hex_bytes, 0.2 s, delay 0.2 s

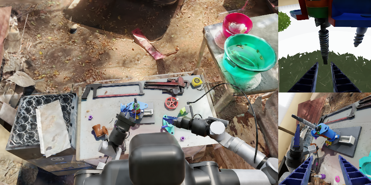R 144 1005 331, -82 36 45, 54 75 39, 57. L -51 962 388, 46 -27 85, -88 -3 47, 30. Camera 1204, -1 90 44, 100 2 0

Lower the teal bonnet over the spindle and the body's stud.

7EB8328018536E297231B79786B7698D9768979B32
